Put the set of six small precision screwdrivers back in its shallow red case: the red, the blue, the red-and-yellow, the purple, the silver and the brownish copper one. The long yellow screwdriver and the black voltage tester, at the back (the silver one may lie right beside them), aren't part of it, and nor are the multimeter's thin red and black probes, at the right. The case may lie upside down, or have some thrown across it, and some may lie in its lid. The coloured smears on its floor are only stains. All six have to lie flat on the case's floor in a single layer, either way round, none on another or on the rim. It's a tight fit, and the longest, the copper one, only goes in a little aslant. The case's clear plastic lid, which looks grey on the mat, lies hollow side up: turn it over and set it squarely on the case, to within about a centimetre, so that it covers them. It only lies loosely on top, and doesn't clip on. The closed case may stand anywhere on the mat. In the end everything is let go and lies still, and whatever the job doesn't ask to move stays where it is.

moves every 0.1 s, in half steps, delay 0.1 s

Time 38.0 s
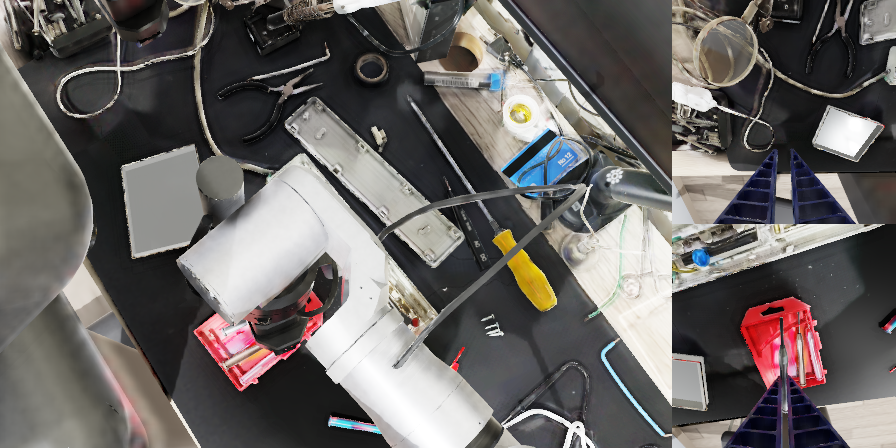C575 R482721282496600499544501410007e528646235 L447701356500600500558500418015e394607380

R493528493500496500494
R493524493499496501494
R495520494
R494516497500498500493
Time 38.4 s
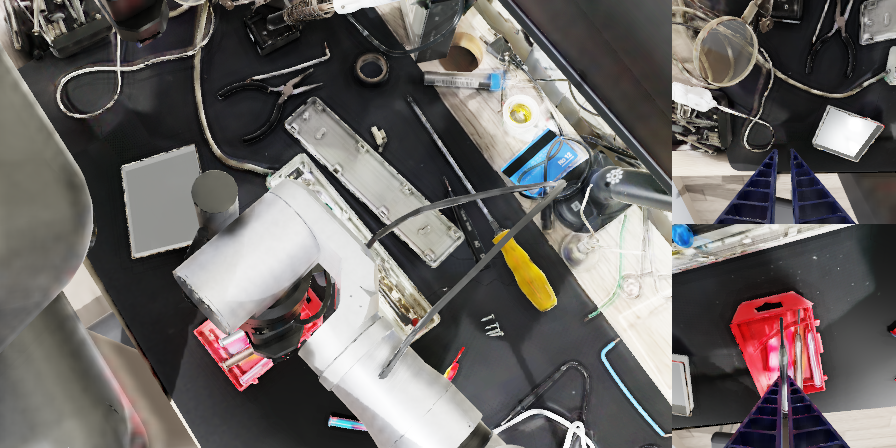C575 R480726281496600498547500412007e527648235 L447701356500600500558500418015e394607380

R494512497
R496512498500496500493
R496512498
R496512498
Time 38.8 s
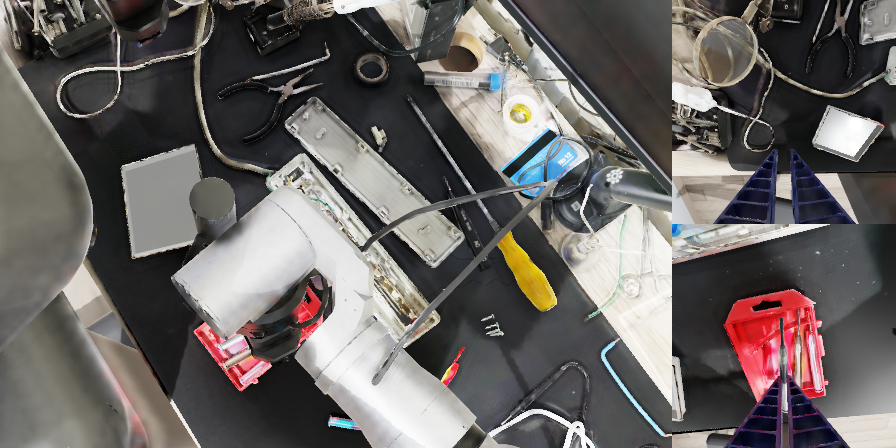C575 R480728280496600498549500413007e526649234 L447701356500600500558500418015e394607380

R497508497
R499504499
hold
hold
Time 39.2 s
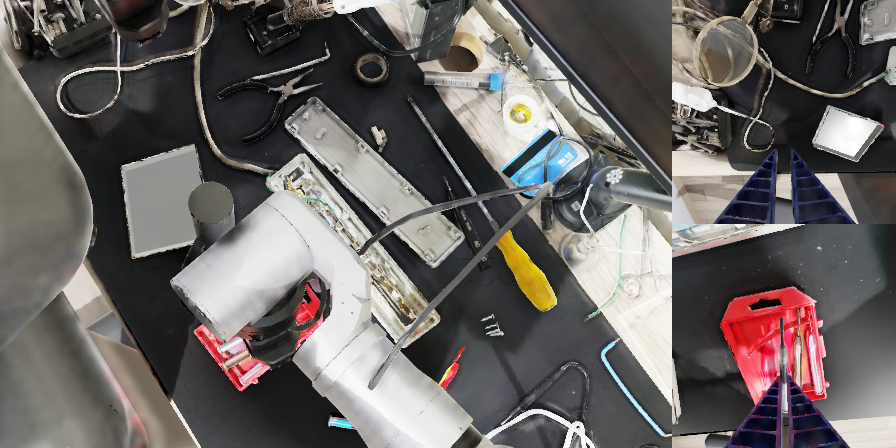C575 R479730280496600498549500413007e526650234 L447701356500600500558500418015e394607380

hold
R501514501
R501526501
R492522494
R483512488
R488510492494500511494
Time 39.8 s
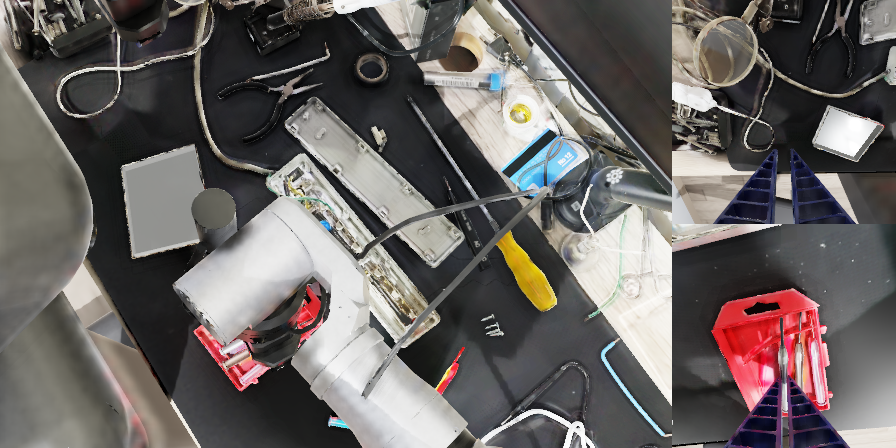C575 R479734279496600498549500413007e525651234 L447701356500600500558500418015e394607380

R493512498488500519494
R508508503494502511494
R508502503
R504500499499500501514
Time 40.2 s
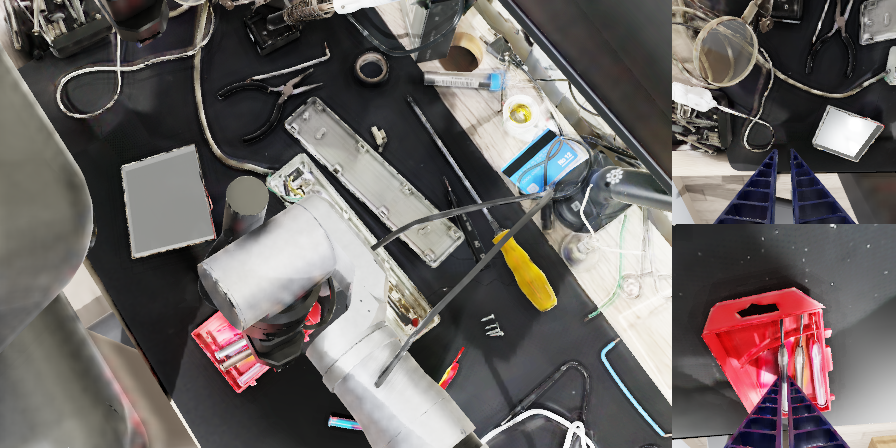C575 R478735278488599493549500413007e525651233 L447701356500600500558500418015e394607380

R500500500499500501507
hold
hold
hold
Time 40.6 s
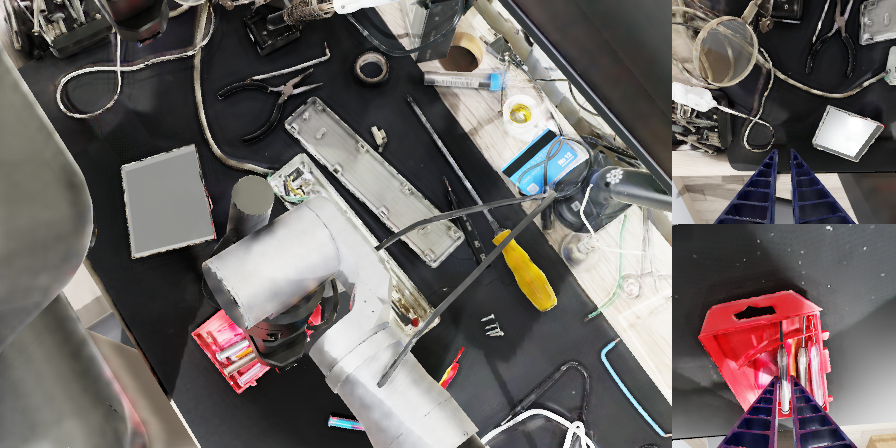C575 R478736278487599493549500413014e525651233 L447701356500600500558500418015e394607380

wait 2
R501478501501500499500
R506456503
R504430502509500486500
R500414500514500474500
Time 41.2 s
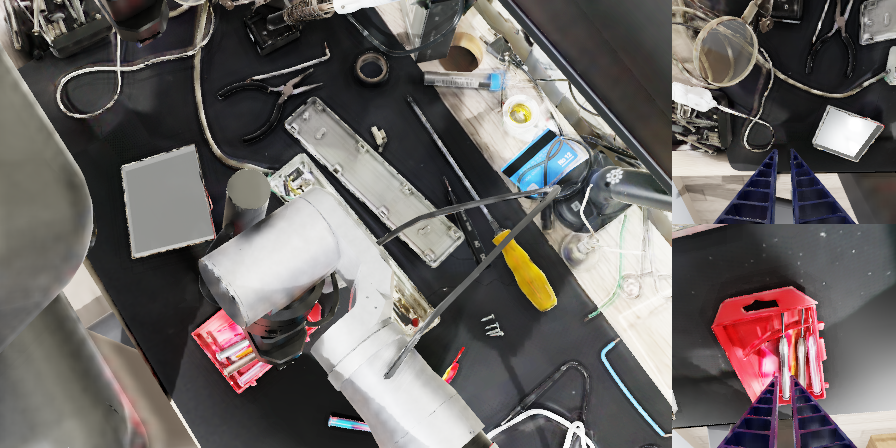C575 R479729278490599494548500412014e526649234 L447701356500600500558500418015e394607380

R493444498510496485500
R494482503506496497500
hold
hold
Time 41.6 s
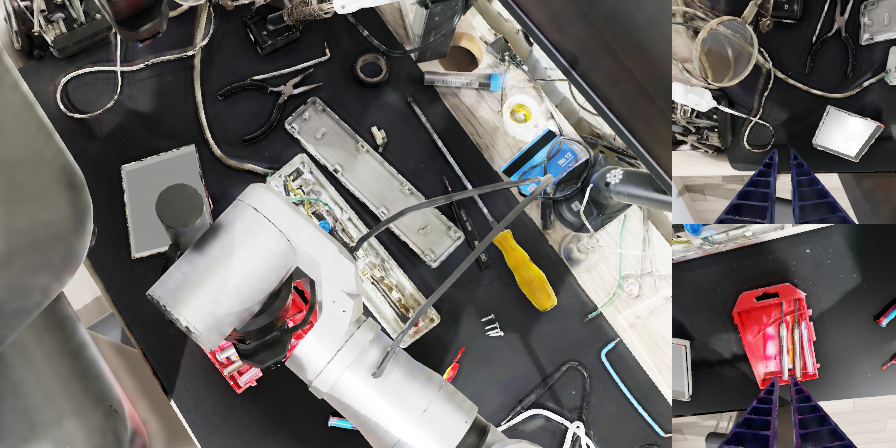C575 R479720278499600499549500413014e528646235 L447701356500600500558500418015e394607380

hold
R529490493500498500500
R556480484
R564478484500498500500
R561486484500490500500
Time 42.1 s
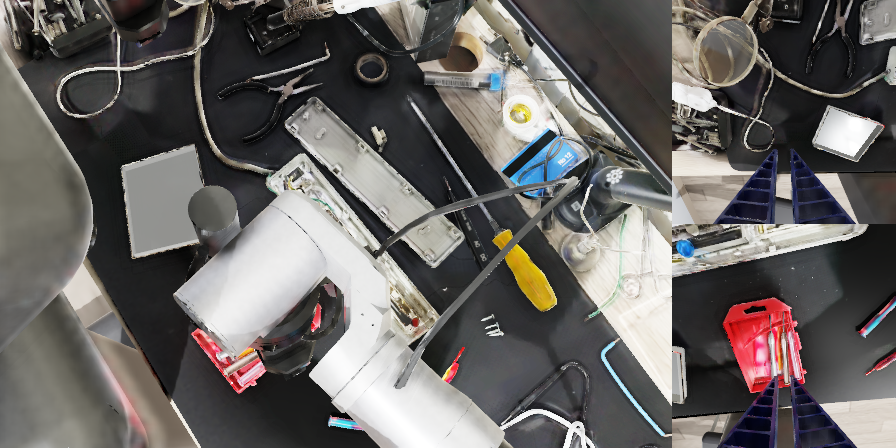C575 R486718276499600499550500414014e531642230 L447701356500600500558500418015e394607380

R566494483500484500500
R567498481499484499500
R569498483499484499505
R569498483500484500505
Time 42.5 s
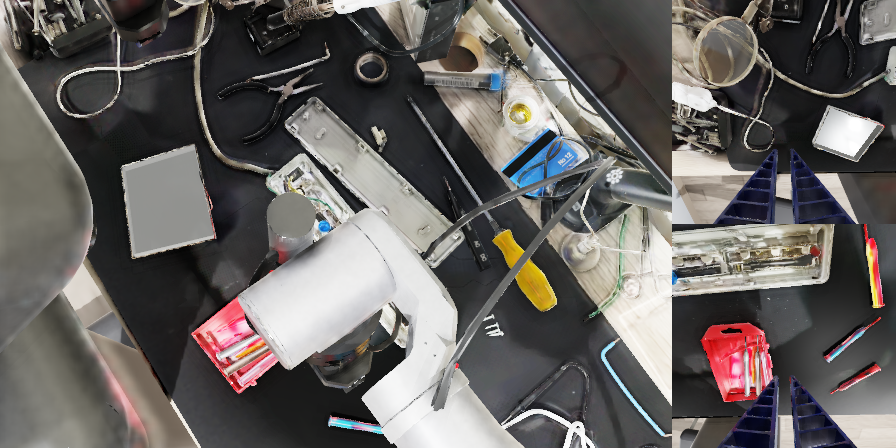C575 R499717272499600499560500420014e534635221 L447701356500600500558500418015e394607380

R567500481500486500500
R566500480500484500500
R569500480500482500500
R567500481500484500500
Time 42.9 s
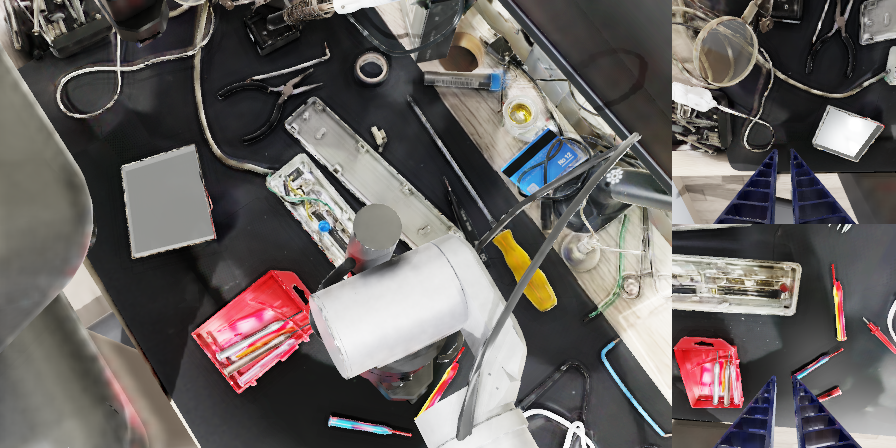C575 R512716269499600499571500430018e536629214 L447701356500600500558500418015e394607380

R569502480499486499505
R566504480499486499505
R560504482500486500500
R539502489500492500500
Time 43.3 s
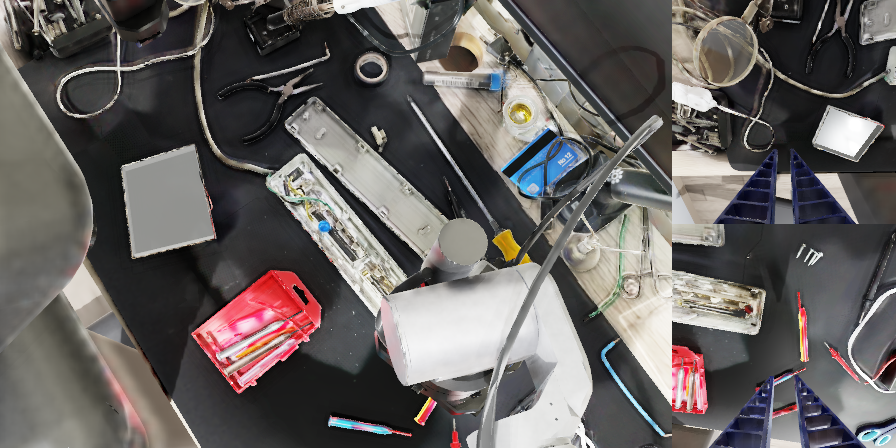C575 R526717265499600499579500439022e536626209 L447701356500600500558500418015e394607380

R521516494
R510528496499498501500
R509530495
R507524496
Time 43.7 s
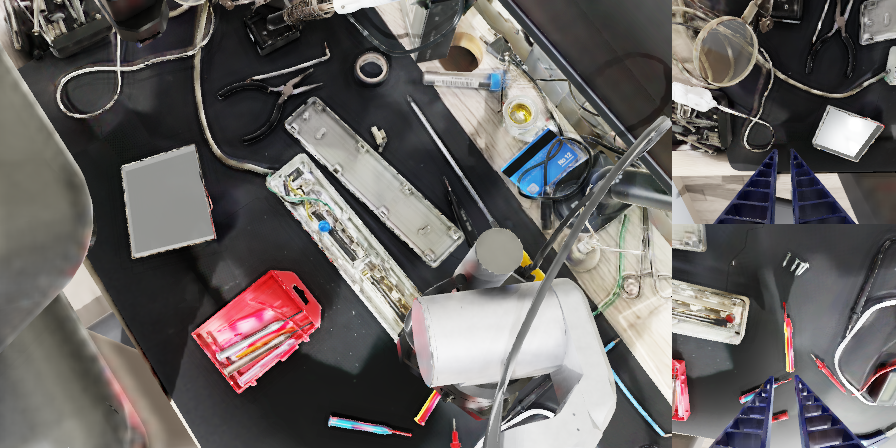C575 R530720264499600498581500441022e535626208 L447701356500600500558500418015e394607380

R504520496500498500500
R503516497
R503514497
R503514497
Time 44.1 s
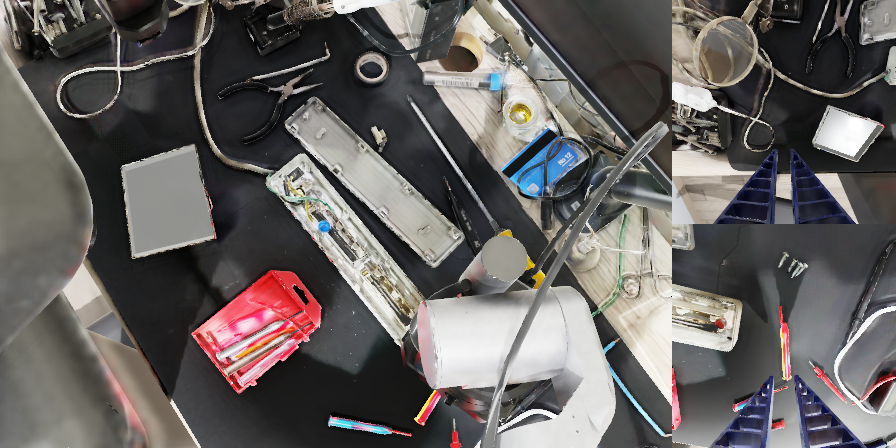C575 R532724263499600498582500442022e535628208 L447701356500600500558500418015e394607380

R503514497
R501514499500498500500
R501510499
R499504499
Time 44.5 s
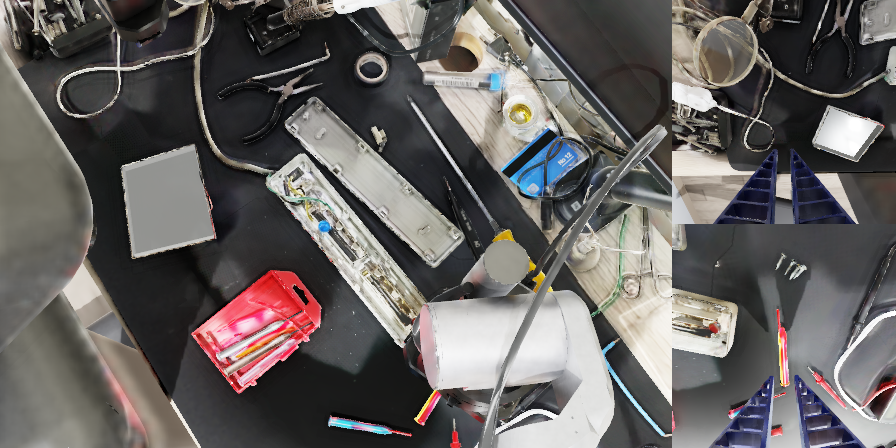C575 R532726263499600499582500443022e535629209 L447701356500600500558500418015e394607380

hold
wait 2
R499532499
R499562499
R495548494
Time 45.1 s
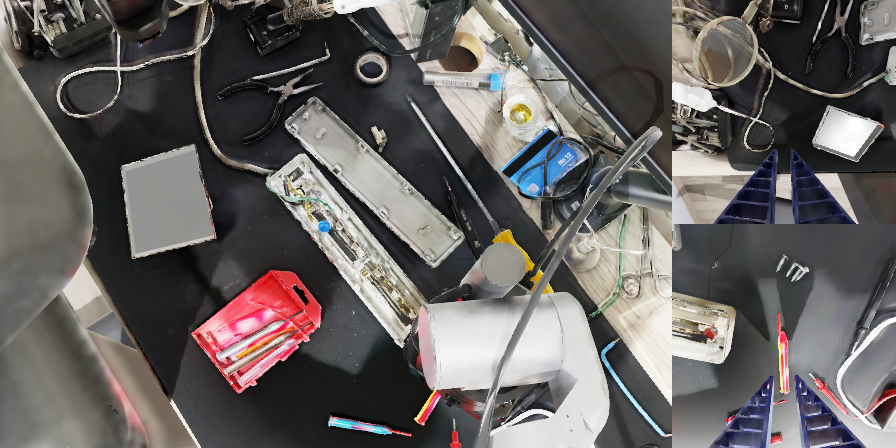C575 R532730263499600499582500443022e535631209 L447701356500600500558500418015e394607380

R499524496
R501520499
R499514499499500501477
R499506499499500501477
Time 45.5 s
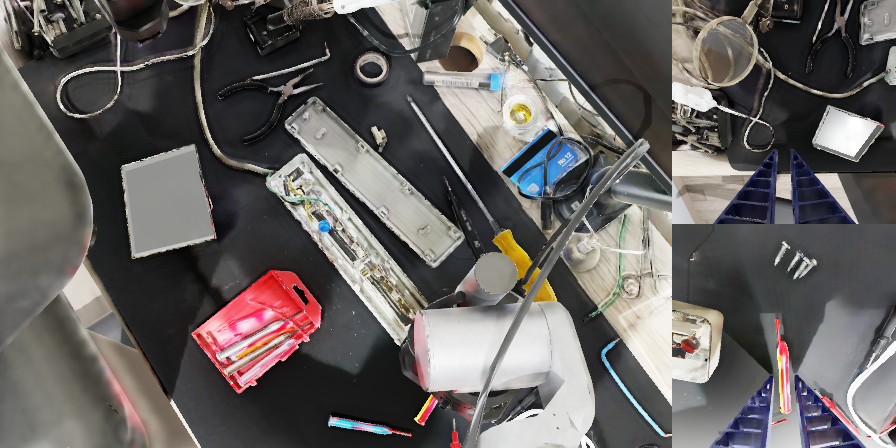C575 R532736263499600499582500443016e534634210 L447701356500600500558500418015e394607380

R500500500500500500490
R500500500500500500492
R500500500500500500492
R500500500500500500492
R500476500
R500452500
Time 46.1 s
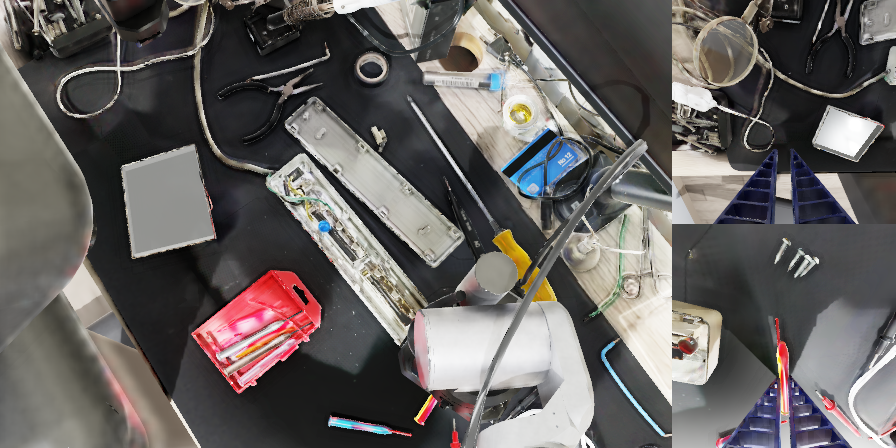C575 R532736263498600498582500443009e534634210 L447701356500600500558500418015e394607380

R498420504
R493402507
R468432516501506499492
R444472522501514499492e500512508
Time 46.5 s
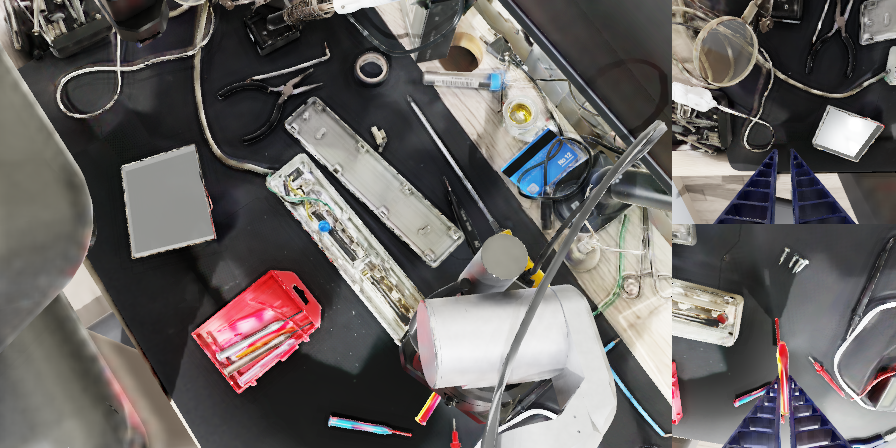C575 R530721263499600498581500441009e535627209 L447701356500600500558500418015e394607380

R433490522500512500492e497526514
R431496523501512501492
R431500523503512500492
R430502522500512500492
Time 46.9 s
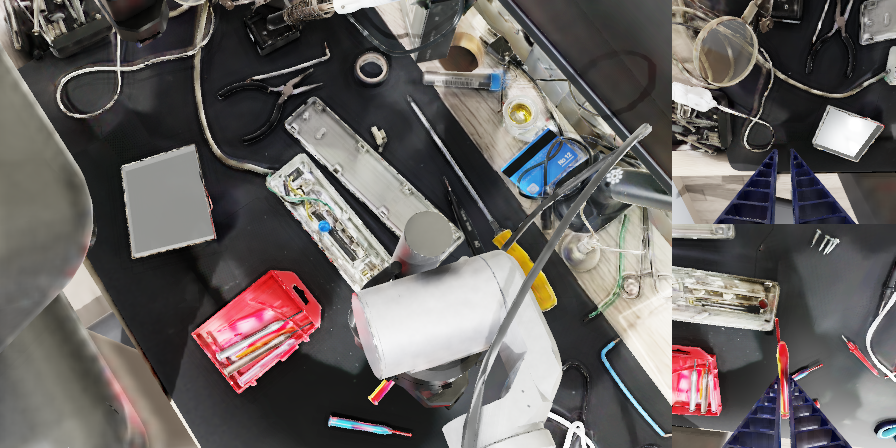C575 R517718268499600499574500433009e535631212 L447701356500600500558500418015e394607380

R429504520500512500492
R431502523500512500492
R431502520500512500492
R431502520500512500492
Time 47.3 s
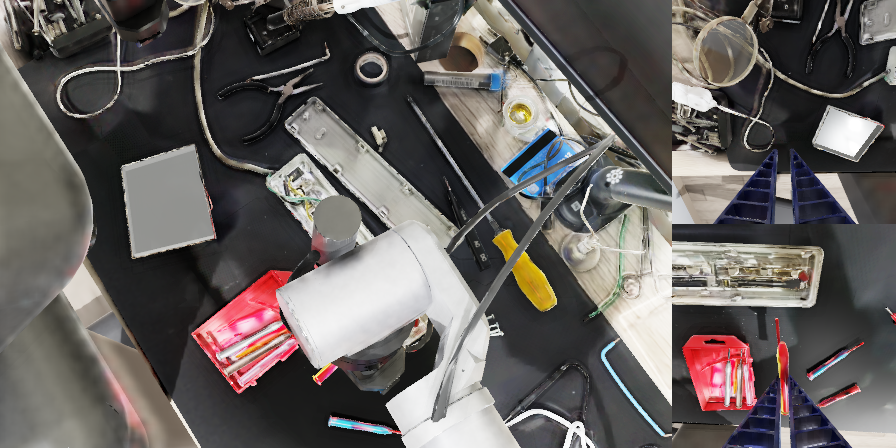C575 R503719272499600499566499425009e534637219 L447701356500600500558500418015e394607380

R429502520501512501492
R430502522501512501492
R431504520500512500492
R434506520500512500492
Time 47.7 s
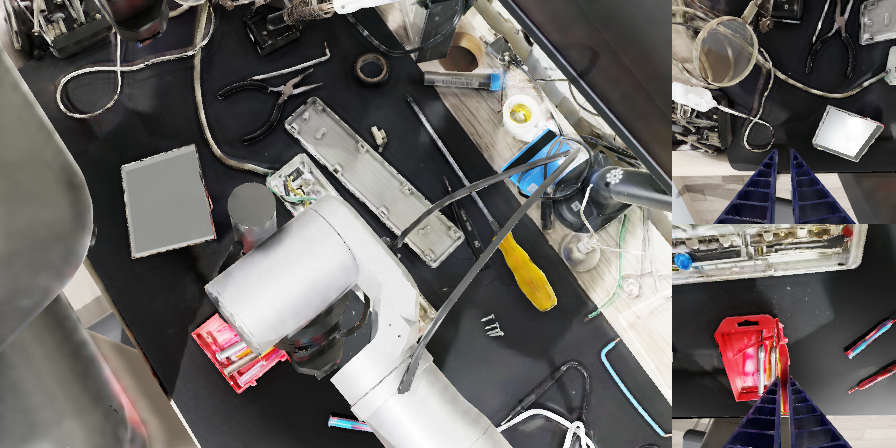C575 R489720277499600499558500418009e530643228 L447701356500600500558500418015e394607380

R439506516500510500492
R460504510500508500492
R477516505e498496521
R487528504e501494516
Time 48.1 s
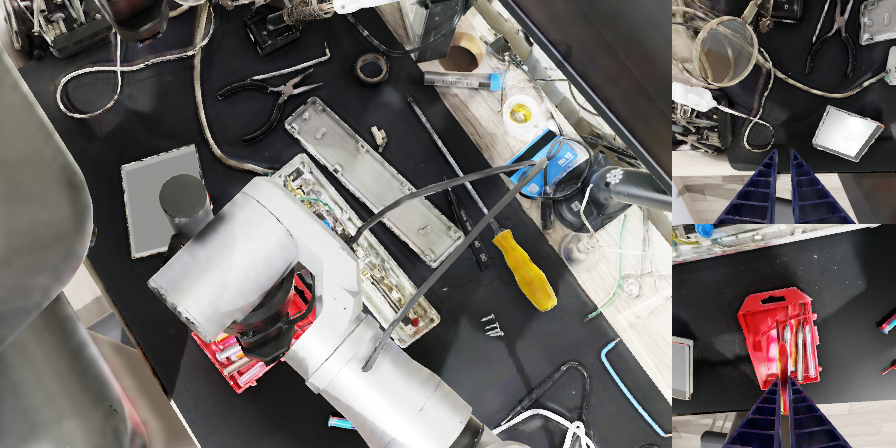C575 R478721280499600499552500415009e526648236 L447701356500600500558500418015e394607380

R494528503499502499492
R494522503
R493518501
R494516500
